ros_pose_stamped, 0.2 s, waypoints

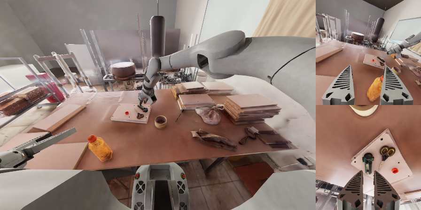R 498 162 92, 36 32 -88, -68 74 -1, 42. L 98 419 254, 91 -11 -40, 0 -96 27, 119. Base. Camera -107 25 566, 78 0 -63, 0 -100 0
right_pose: {position: {x: 0.4980, y: 0.1624, z: 0.0922}, orientation: {x: -0.352, y: 0.902, z: 0.086, w: 0.234}}
right_gripper: {position: 0.0421}
left_pose: {position: {x: 0.0976, y: 0.4195, z: 0.2541}, orientation: {x: 0.833, y: 0.072, z: 0.536, w: 0.115}}
left_gripper: {position: 0.1192}
base: {forward: 0.0000, left: 0.0000, turn_left: 0.000}

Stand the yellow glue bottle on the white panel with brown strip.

right_pose: {position: {x: 0.4989, y: 0.1551, z: 0.1100}, orientation: {x: -0.354, y: 0.901, z: 0.081, w: 0.236}}
right_gripper: {position: 0.0751}
left_pose: {position: {x: 0.0817, y: 0.4189, z: 0.2446}, orientation: {x: 0.841, y: 0.045, z: 0.526, w: 0.118}}
left_gripper: {position: 0.1198}
base: {forward: -0.0001, left: 0.0000, turn_left: 0.000}
